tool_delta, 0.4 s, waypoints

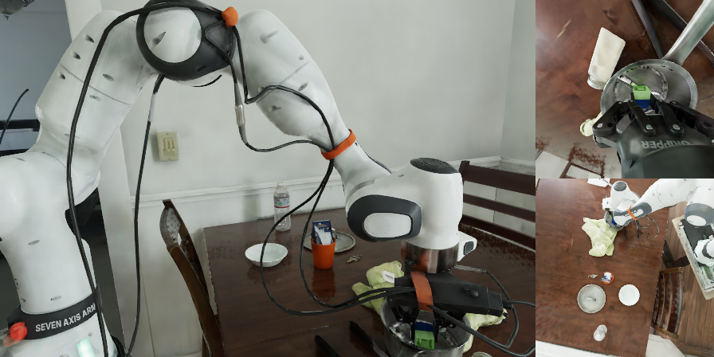R 277 442 551, 7 99 14, -95 3 30, 32. Camera 493, -1 22 98, 100 5 0

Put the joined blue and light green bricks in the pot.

R499499501500500500468
